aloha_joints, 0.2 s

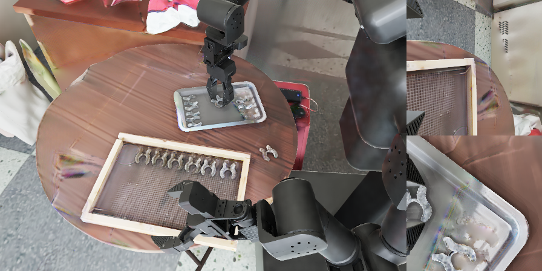R joints -81 -57 95 -107 95 -81 7, 356 -285 17, 0 0 -100, -79 61 0, 48. L joints 3 8 5 -146 -1 82 -17, 480 222 133, 80 -14 -59, -17 -99 2, 108. Camera 347 520 846, 5 -61 -79, -100 -8 0
[0.053, 0.137, 0.090, -2.540, -0.010, 1.431, -0.291, 1.00, -1.417, -1.002, 1.652, -1.865, 1.667, -1.409, 0.124, 0.45]

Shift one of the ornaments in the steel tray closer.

[0.053, 0.137, 0.090, -2.540, -0.010, 1.431, -0.291, 1.00, -1.475, -1.005, 1.671, -1.931, 1.788, -1.433, -0.015, 0.34]
